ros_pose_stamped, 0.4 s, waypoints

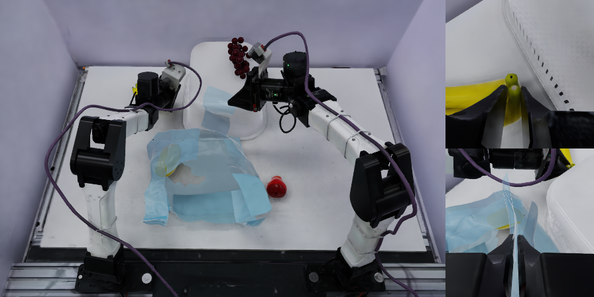R 411 -9 259, 31 92 -26, 83 -39 -40, 6. L 580 190 77, 83 -33 -45, -45 -87 -20, 14. Camera -168 12 974, 51 1 -86, 0 -100 -1
right_pose: {position: {x: 0.4114, y: -0.0085, z: 0.2585}, orientation: {x: -0.727, y: -0.317, z: -0.409, w: 0.451}}
right_gripper: {position: 0.0061}
left_pose: {position: {x: 0.5797, y: 0.1904, z: 0.0768}, orientation: {x: 0.814, y: -0.253, z: 0.521, w: 0.039}}
left_gripper: {position: 0.0141}

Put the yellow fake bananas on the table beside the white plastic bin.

right_pose: {position: {x: 0.4113, y: -0.0087, z: 0.2586}, orientation: {x: -0.727, y: -0.317, z: -0.409, w: 0.451}}
right_gripper: {position: 0.0000}
left_pose: {position: {x: 0.5837, y: 0.1828, z: 0.0689}, orientation: {x: 0.806, y: -0.258, z: 0.530, w: 0.056}}
left_gripper: {position: 0.0000}
